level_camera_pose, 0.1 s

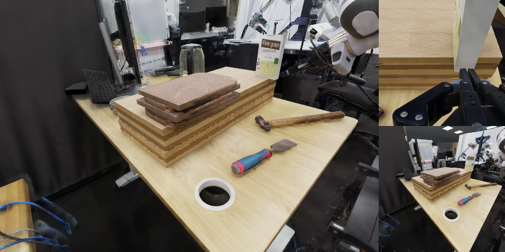R 373 204 738, -55 57 60, 74 0 68, 7. Camera 357, -2 50 86, 100 4 0
R593551435445557560574500568007

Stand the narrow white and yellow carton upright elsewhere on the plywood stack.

R592550436445558560574500567006
